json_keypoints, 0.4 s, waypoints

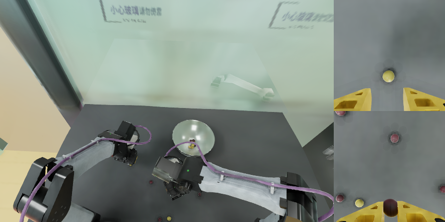R 145 -4 121, 18 9 -98, 46 -89 0, 7. L 283 217 64, 23 -7 -97, -26 -97 1, 24. Camera -74 36 826, 65 2 -76, 5 -100 2
{"right": {"points": [123.5, -14.1, 238.8, 138.4, 8.3, 121.2, 150.9, -15.3, 121.3]}, "left": {"points": [255.7, 224.5, 180.4, 277.2, 195.6, 63.9, 288.3, 237.6, 63.6]}}

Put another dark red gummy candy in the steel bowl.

{"right": {"points": [124.6, -13.0, 238.1, 140.5, 6.7, 120.3, 150.7, -12.8, 120.4]}, "left": {"points": [252.9, 225.3, 169.3, 269.8, 197.1, 51.7, 281.3, 240.1, 51.5]}}
